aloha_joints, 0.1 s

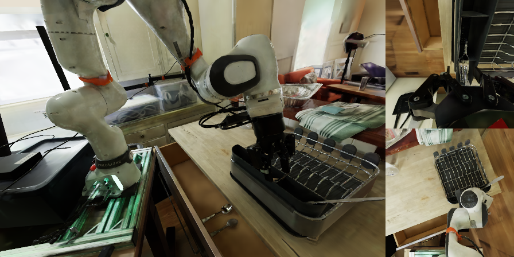R joints -26 8 3 -134 -35 151 80, 509 -240 182, 10 -33 -94, 96 29 0, 58. Camera 282 -537 497, 6 90 -44, 99 -11 -11
[-0.449, 0.135, 0.060, -2.340, -0.615, 2.635, 1.399, 0.66]

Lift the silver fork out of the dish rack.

[-0.446, 0.170, 0.056, -2.312, -0.624, 2.641, 1.421, 0.66]
